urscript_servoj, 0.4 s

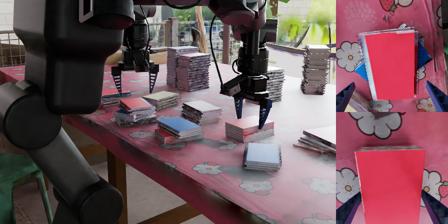R joints -87 -53 93 -71 82 -66 -49, 460 -212 47, 0 1 -100, 5 100 1, 85. L joints -100 60 -95 -131 -93 -66 -75, 254 125 109, 0 0 -100, -95 30 0, 100. Camera -411 -993 411, 56 78 -28, 81 -58 0
servoj([-1.5100, -0.9190, 1.6245, -1.2355, 1.4239, -1.1437, -0.8598]) # right
rq_move(39) # right
servoj([-1.7451, 1.0417, -1.6650, -2.2792, -1.6211, -1.1541, -1.3162]) # left
rq_move(3) # left

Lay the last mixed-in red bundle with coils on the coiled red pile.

servoj([-1.5073, -0.9221, 1.6240, -1.2364, 1.4248, -1.1413, -0.8622]) # right
rq_move(1) # right
servoj([-1.7346, 1.0120, -1.6630, -2.2853, -1.6454, -1.1559, -1.3833]) # left
rq_move(0) # left
